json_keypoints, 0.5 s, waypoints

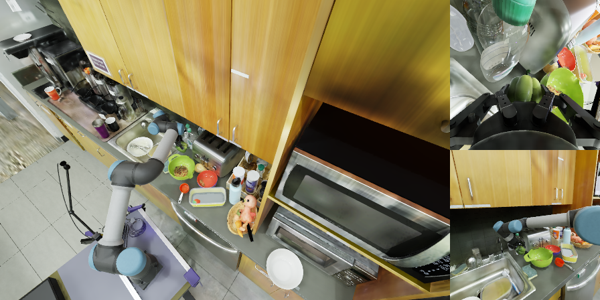R 721 359 110, 5 -58 -81, -70 -60 38, 70. Camera 80 -481 1316, 51 36 -78, 58 -81 0
{"arm": {"points": [714.7, 428.6, 207.7, 752.1, 386.2, 92.7, 689.0, 332.3, 127.2]}}

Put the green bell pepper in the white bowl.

{"arm": {"points": [630.3, 390.4, 268.1, 664.9, 338.9, 162.4, 627.3, 309.1, 176.4]}}
